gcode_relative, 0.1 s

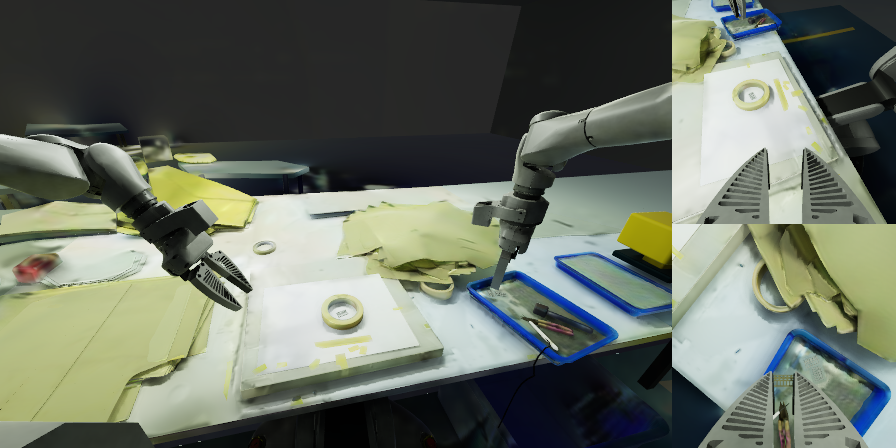R 318 -401 98, 0 0 -100, 80 -59 0, 25. L 201 224 156, -7 -61 -79, -99 12 0, 45. Base. Camera -243 23 553, 89 -1 -45, -1 -100 0

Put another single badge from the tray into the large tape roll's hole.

T1 G91 G1 X-1.3 Y16.2 Z-0.1 A0.1 B0.1 C1.9 S22.7
T2 G91 G1 X0.0 Y0.0 Z0.0 A0.0 B0.0 C0.0 S45.6
